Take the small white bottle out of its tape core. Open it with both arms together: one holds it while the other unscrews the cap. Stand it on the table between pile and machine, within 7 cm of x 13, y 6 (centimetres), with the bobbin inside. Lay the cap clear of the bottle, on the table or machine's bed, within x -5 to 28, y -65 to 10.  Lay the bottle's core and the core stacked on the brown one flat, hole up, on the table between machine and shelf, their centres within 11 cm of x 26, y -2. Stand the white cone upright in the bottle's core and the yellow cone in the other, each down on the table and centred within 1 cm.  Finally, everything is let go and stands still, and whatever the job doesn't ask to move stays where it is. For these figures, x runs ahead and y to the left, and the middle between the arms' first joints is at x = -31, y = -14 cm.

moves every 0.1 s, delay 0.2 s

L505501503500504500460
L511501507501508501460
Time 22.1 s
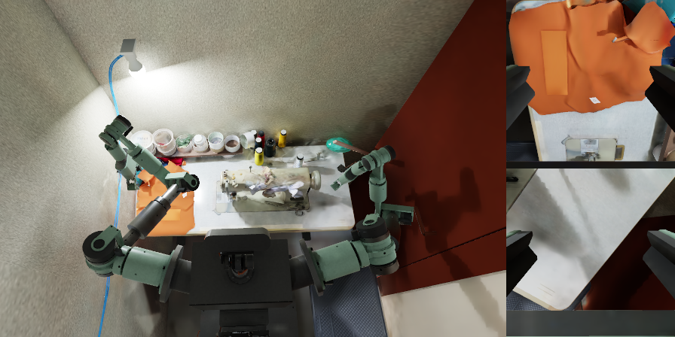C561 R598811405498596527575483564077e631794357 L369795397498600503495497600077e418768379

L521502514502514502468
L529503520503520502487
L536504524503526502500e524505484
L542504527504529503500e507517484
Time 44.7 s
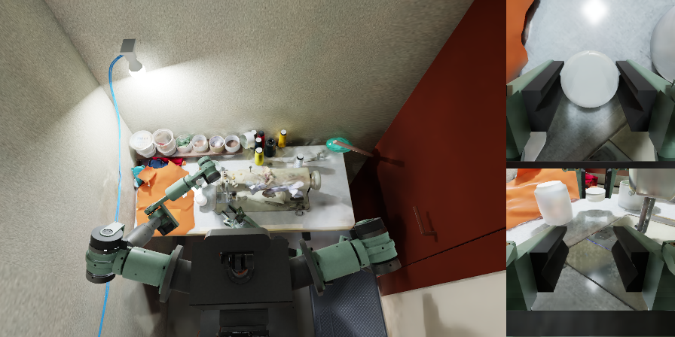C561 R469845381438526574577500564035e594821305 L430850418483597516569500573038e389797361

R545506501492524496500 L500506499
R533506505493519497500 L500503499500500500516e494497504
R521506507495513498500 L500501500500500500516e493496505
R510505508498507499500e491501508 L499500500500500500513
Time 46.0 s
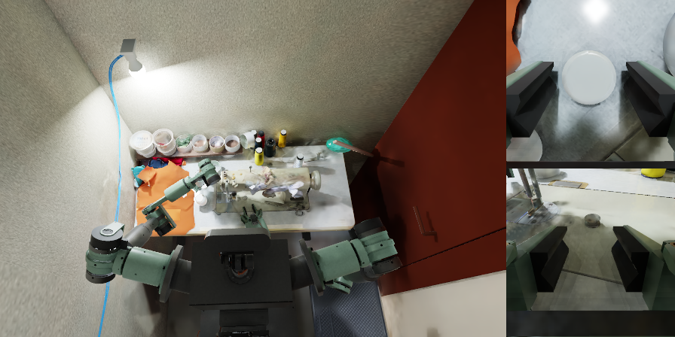C561 R489848386472539588595500530035e586820292 L430851418483597517570500571052e387796362

R491503520500496500500e502503532 L514460515500513500507
R489503523500496499500 L521458521500517500507
R490503522500497500500 L529461528501519500506
R490503521500497500500 L534465533501520500500
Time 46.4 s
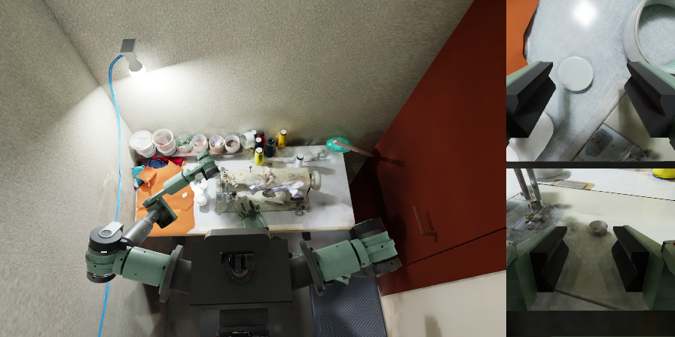C561 R485850394468540586594499535035e586821301 L435835423487597520583500555056e390787370

R492502519 L540471530501519500500
R493502517e498499524 L544475526502518500500
R494502514e499499522 L550481520504516500500
R495501512 L554487515505514499500
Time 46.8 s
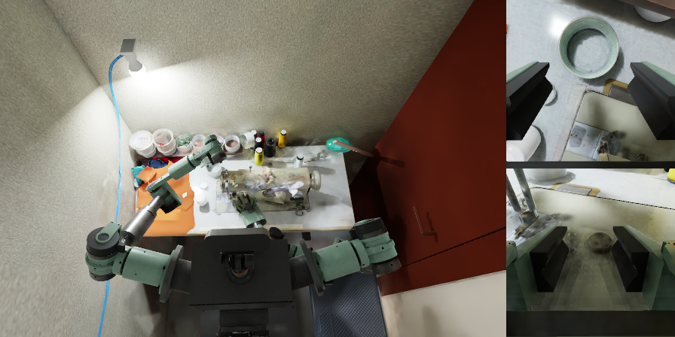C561 R481851402466540585593500538035e584821309 L450822437492597524596500529057e399774379

R497501508 L557491511506514500500
R498500505 L558493510506513500500
R499500503 L559493509506513500500
Re503500508 L559493509506513500500
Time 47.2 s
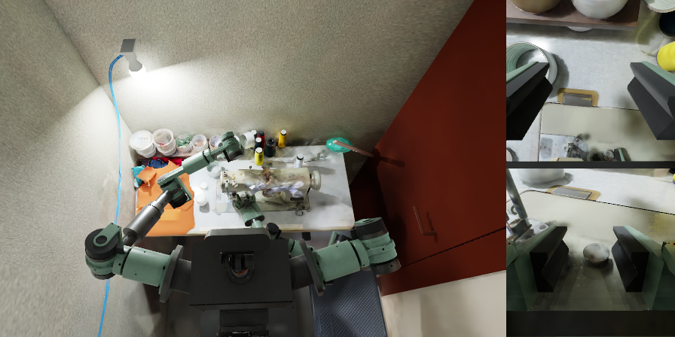C561 R480852406466540585593499537035e583821315 L474819443499595533600499508057e412765381

Re504499508 L552493507505512500500
L545494506505510500500
L532496505503507500500
L521497503502504500500e510484500
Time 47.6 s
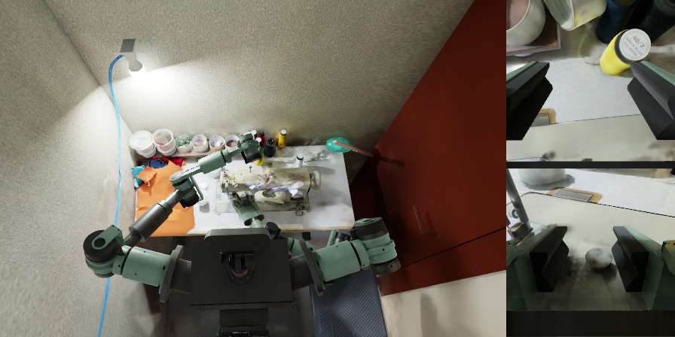C561 R480852406466540585593499538035e583821317 L496816448504591540599500490057e426757379

L510498501e502489502
L502499500
hold
hold
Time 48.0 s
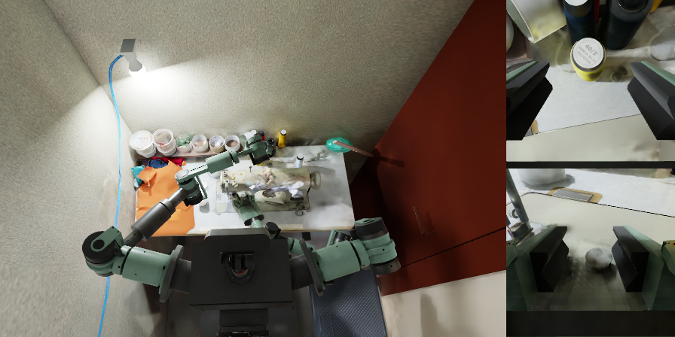C561 R480852406466540585593499538035e583821317 L503816448506591541599500486057e430753378

hold
R501501499
R502501499
R502500499
R502500499
Re505500506
R502501500e505500507
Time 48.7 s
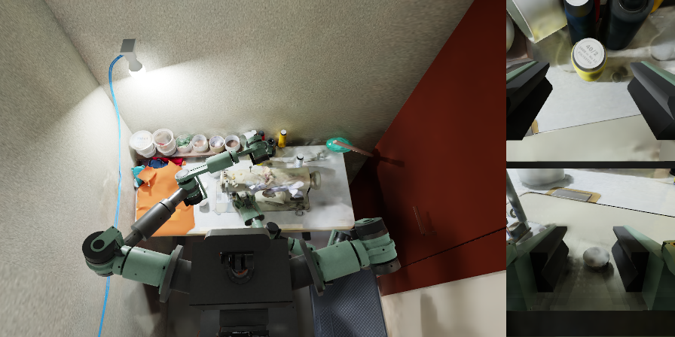C561 R480852406466540585593499538035e584821317 L503816448506591541599500486057e430753378

R502500500
R502500499
R502501499
R502501499
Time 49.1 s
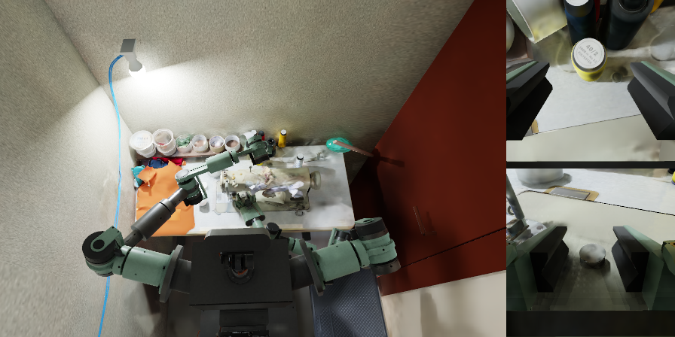C561 R481852406466540585593499538035e585821318 L503816448506591541599500486057e430753378

R501501500500500500493
R500502500500500500493
R500502500500500500495e503499506
R500502500e503499507
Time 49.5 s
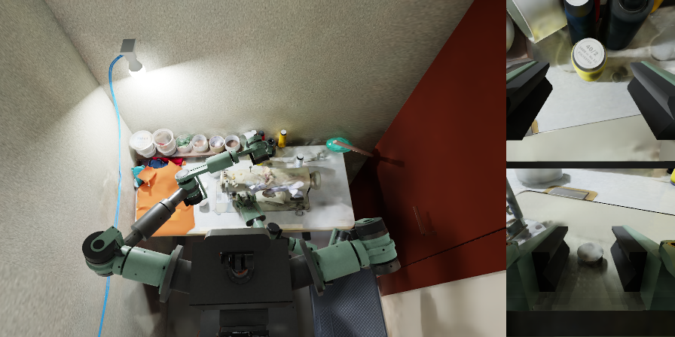C561 R481852405465540585593500538027e586821318 L503816448506591541599500486057e430753378

R500503500
R500500500
hold
hold
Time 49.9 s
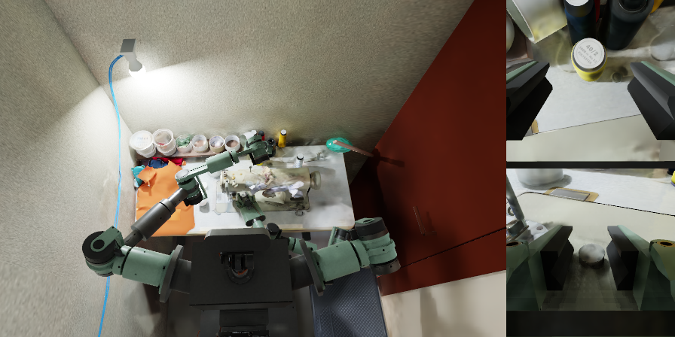C561 R481852406465539585593500538027e586820320 L503816448506591541599500486057e430753378

hold
R500501500500500500486
R500500500500500500486
R500500500500500500490
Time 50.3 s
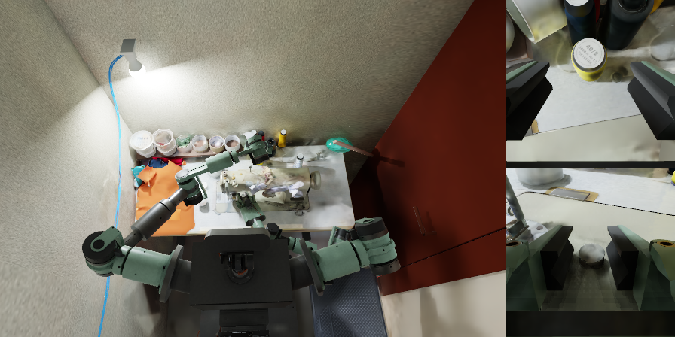C561 R481852406465539585593500538023e586820320 L503816448506591541599500486057e430753378

R500501500500500500495
R500501500500500500495
R500500500500500500495
R501498499500500500505 L500504502
R501496499 L500508504
R502492494 L501514506
